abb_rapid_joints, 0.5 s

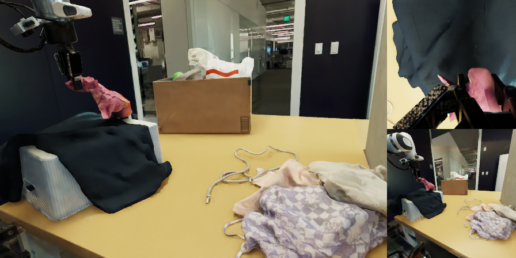R joints 14 14 8 -103 -5 123 41, 608 229 308, 11 0 -99, 28 96 3, 37. Camera 190 -442 359, 80 53 -27, 53 -84 -6
MoveAbsJ [14.1,14.4,8.0,-103.4,-5.4,123.4,41.0], vmax, fine, tool0;
g_MoveTo 36.7;

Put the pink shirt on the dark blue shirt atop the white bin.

MoveAbsJ [16.1,8.8,8.4,-121.8,-8.7,136.9,47.4], vmax, fine, tool0;
g_MoveTo 0.2;
